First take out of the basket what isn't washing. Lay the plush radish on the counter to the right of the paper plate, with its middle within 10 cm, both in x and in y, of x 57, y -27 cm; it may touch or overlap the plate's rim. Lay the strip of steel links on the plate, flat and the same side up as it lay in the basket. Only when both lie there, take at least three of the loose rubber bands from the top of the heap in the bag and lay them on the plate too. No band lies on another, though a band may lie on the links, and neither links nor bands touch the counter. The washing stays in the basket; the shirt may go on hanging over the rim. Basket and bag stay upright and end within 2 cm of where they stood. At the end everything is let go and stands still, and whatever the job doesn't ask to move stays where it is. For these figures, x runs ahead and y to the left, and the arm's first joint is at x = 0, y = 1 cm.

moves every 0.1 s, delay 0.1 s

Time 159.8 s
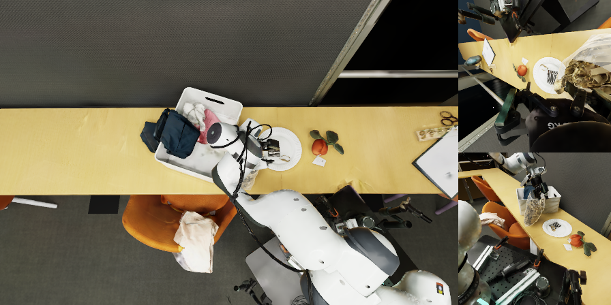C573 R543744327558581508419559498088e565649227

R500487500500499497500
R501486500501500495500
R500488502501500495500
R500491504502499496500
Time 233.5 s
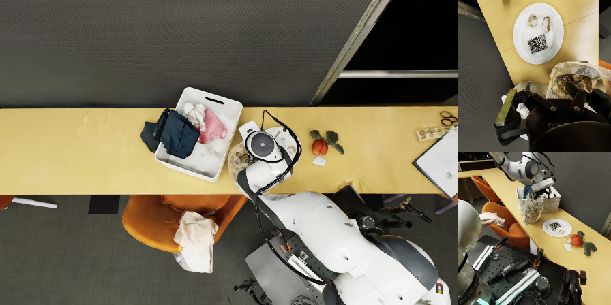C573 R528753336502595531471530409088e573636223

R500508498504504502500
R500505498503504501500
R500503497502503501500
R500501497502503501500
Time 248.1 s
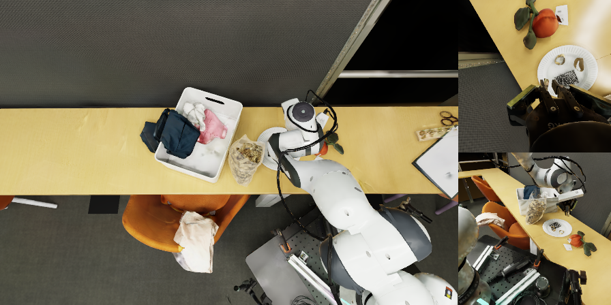C573 R572762357514597521454525415027e578645239

R498541507503502500490
R497538507504501501490
R497535507504501501490
R498525507503501501490
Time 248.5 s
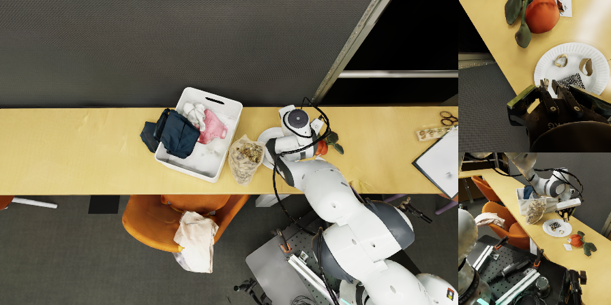C573 R572777357514597521453525415027e576653244

R498519507503501500490
R498515507503501500490
R497509506503501501490
R497510505504501501490
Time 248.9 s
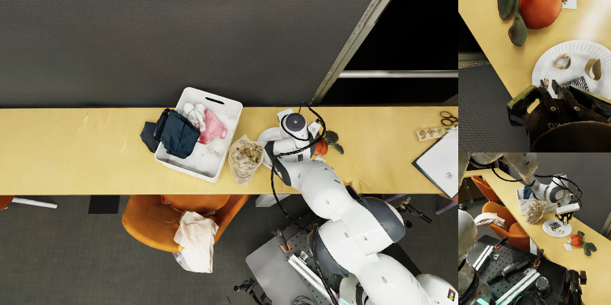C573 R572784358514597521454525415027e576658246

R498509505504501501490
R499509505503501501490
R499506505503501500490
R499506505503501500490
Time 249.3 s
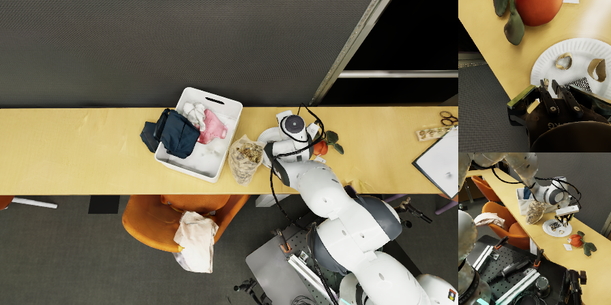C573 R572787358514597521453525415027e576660247

R498506505503501501490
R498508504503501501490
R498508505503501501490
R499505505503501500490
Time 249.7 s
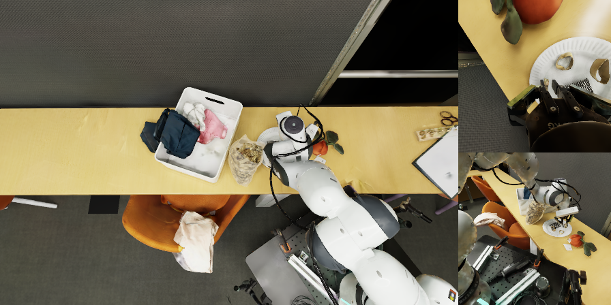C573 R572789358514597521453525415027e576661248

R499502505503501500490
R499500505504501500490
R499500504503501500490
R499500504503501500490
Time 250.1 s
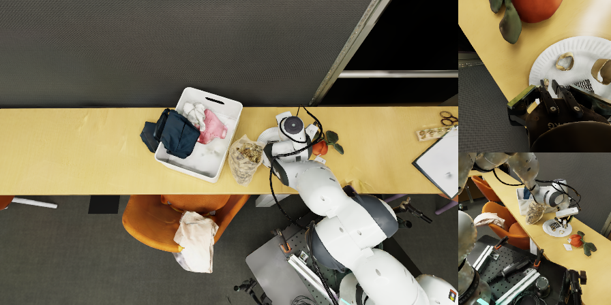C573 R572790358514597521453525415027e576662248

R499501503503501500490
R500501502
hold
hold
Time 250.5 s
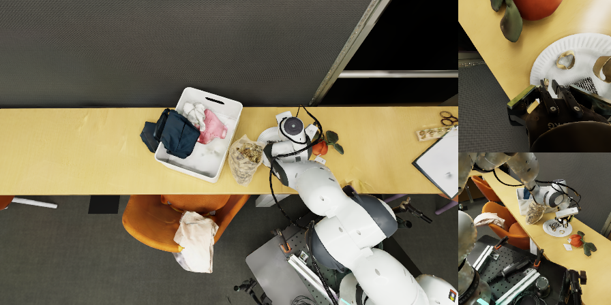C573 R572790359514596524453527416026e576662248

R501501498
R501501498
R501500498500500500520
R501499498500500500520
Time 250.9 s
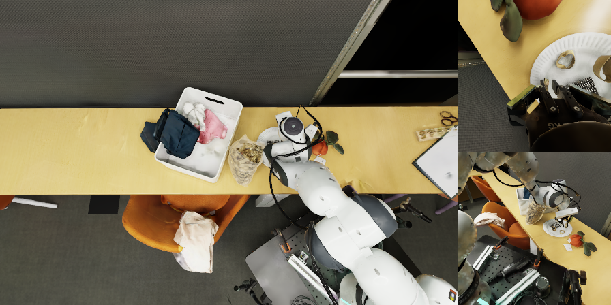C573 R571790360514596524452527416026e575662248

R500483494500500500520
R499467491500500500512
R502448488
R507434485
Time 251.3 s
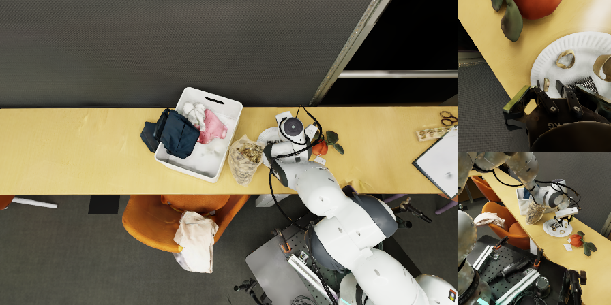C573 R571788360514596525453529417046e575661247

R517423482
R527419479496501500500
R535419478495501500500
R539421478495500501500
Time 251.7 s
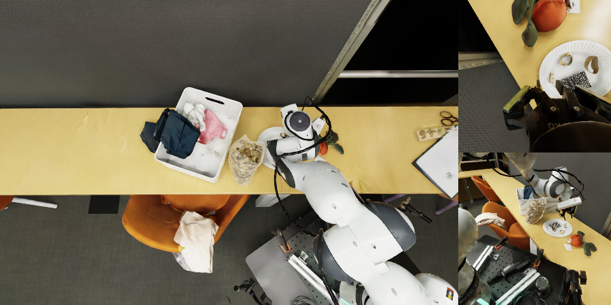C573 R573772361514595528453532418046e576651243

R541424478495499501500
R540426478495498501500
R539426478495498501500
R538427478495498501500
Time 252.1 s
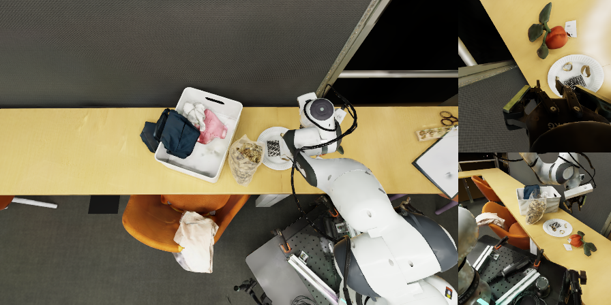C573 R586748360516595528451532419046e585636236

R526447478495498502500
R514468479495497502500
R505486481495497501500
R502495483495497500500
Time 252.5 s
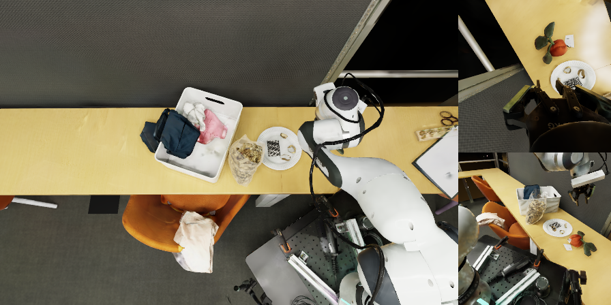C573 R594734359514595527450531419046e592628231

R502497486496498500500
R503496488496498500500
R503494491497498500500
R502493493
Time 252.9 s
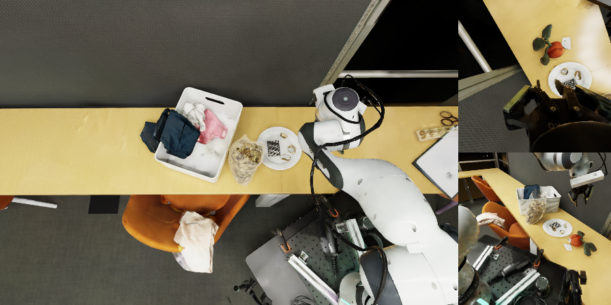C573 R594734356515596525452529417046e592627230

R501494496
R500497498
hold
hold
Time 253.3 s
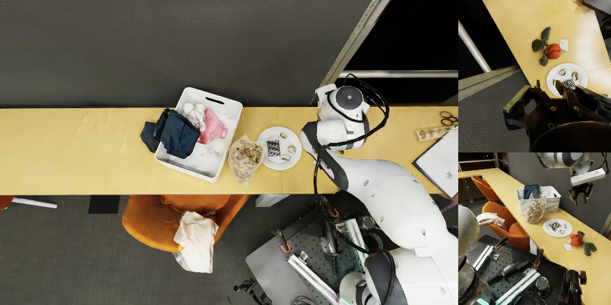C573 R594732355514596523452527416046e594625229

R500502501
R500501502
R500501502
R500501502
R500501502
R500501502
R500501502
R500501502
R500501502
R500501502
R500501502
R500500502
R500500503
R500500503
R500499503
R500499502
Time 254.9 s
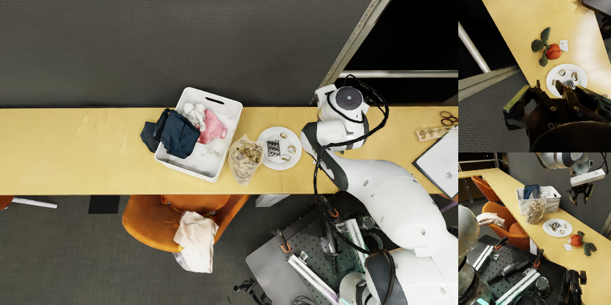C573 R594733354514596523453527416046e594625229

R500499502
hold
hold
hold
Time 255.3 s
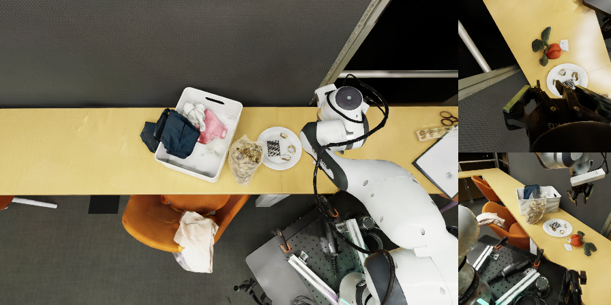C573 R594733355514596524453527416046e593625229

hold
hold
hold
hold
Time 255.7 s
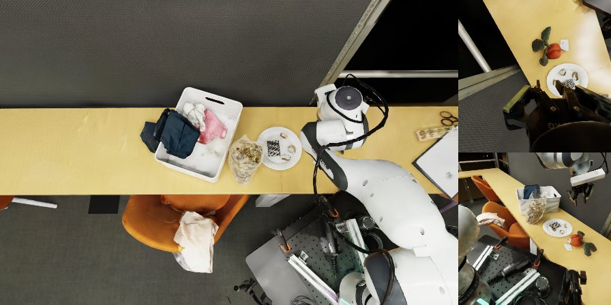C573 R594733355514596524453527416046e593625229

hold
hold
hold
hold
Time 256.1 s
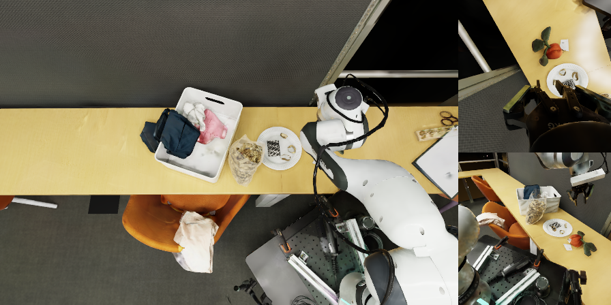C573 R594733355514596524453527416046e593626229

done
